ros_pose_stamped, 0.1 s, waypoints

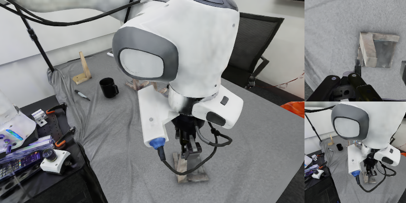R 446 -560 230, -1 4 -100, 48 88 3, 55. Camera 263 -713 611, 40 62 -68, 81 -59 -6
pose: {position: {x: 0.4462, y: -0.5597, z: 0.2301}, orientation: {x: -0.248, y: -0.968, z: -0.018, w: 0.008}}
gripper: {position: 0.0554}

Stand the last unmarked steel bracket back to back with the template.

pose: {position: {x: 0.4526, y: -0.5711, z: 0.1718}, orientation: {x: -0.273, y: -0.962, z: -0.019, w: -0.001}}
gripper: {position: 0.0561}
